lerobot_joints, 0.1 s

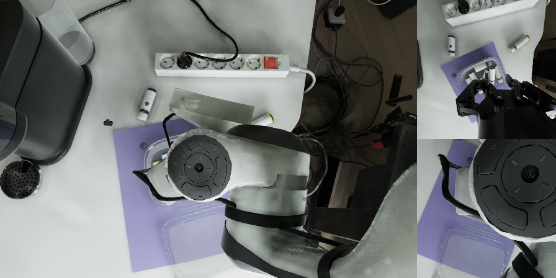R joints 6 24 -8 -124 -13 150 -84, 571 -44 99, 3 -18 -98, -100 -6 -2, 56. Camera 537 54 798, 6 -19 -98, -95 -31 0
{"j1.pos": 6.2, "j2.pos": 24.2, "j3.pos": -8.0, "j4.pos": -124.4, "j5.pos": -13.4, "j6.pos": 149.8, "j7.pos": -83.8, "grip.pos": 63}

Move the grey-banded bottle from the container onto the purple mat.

{"j1.pos": 6.6, "j2.pos": 27.7, "j3.pos": -8.5, "j4.pos": -120.8, "j5.pos": -15.3, "j6.pos": 148.9, "j7.pos": -84.6, "grip.pos": 63}
